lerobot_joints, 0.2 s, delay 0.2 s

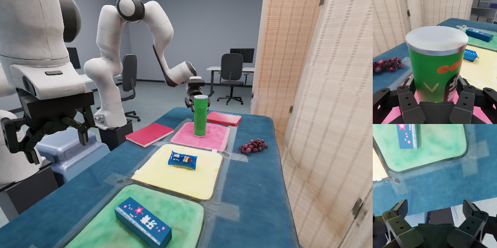R joints 12 -11 -19 -138 -2 116 -36, 409 -299 224, -20 5 -98, -24 -97 0, 85. L joints 13 19 16 -132 -84 108 103, 535 311 145, 49 -77 -40, -84 -54 1, 58. Camera 786 -492 425, -35 85 -40, 93 38 0
{"right_j1.pos": 11.6, "right_j2.pos": -10.8, "right_j3.pos": -18.8, "right_j4.pos": -138.3, "right_j5.pos": -2.0, "right_j6.pos": 116.1, "right_j7.pos": -36.4, "right_grip.pos": 100, "left_j1.pos": 13.2, "left_j2.pos": 19.3, "left_j3.pos": 15.5, "left_j4.pos": -131.9, "left_j5.pos": -84.0, "left_j6.pos": 108.3, "left_j7.pos": 103.1, "left_grip.pos": 69}

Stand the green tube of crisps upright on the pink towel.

{"right_j1.pos": 11.6, "right_j2.pos": -10.8, "right_j3.pos": -18.8, "right_j4.pos": -138.3, "right_j5.pos": -2.0, "right_j6.pos": 116.1, "right_j7.pos": -36.4, "right_grip.pos": 100, "left_j1.pos": 15.1, "left_j2.pos": 21.3, "left_j3.pos": 14.2, "left_j4.pos": -129.8, "left_j5.pos": -86.3, "left_j6.pos": 107.4, "left_j7.pos": 103.6, "left_grip.pos": 68}
